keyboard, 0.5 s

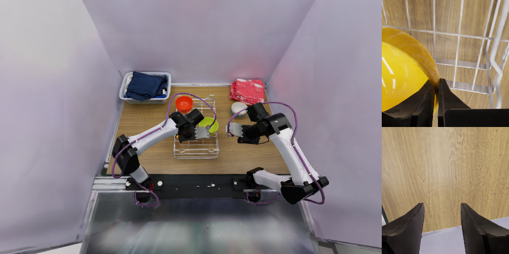R 290 722 346, -22 95 20, 2 -21 98, 36. L -28 798 377, 19 97 16, 6 15 -99, 6. Camera 952, 1 87 49, 100 -1 0

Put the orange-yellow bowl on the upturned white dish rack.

R> x1 L> z28
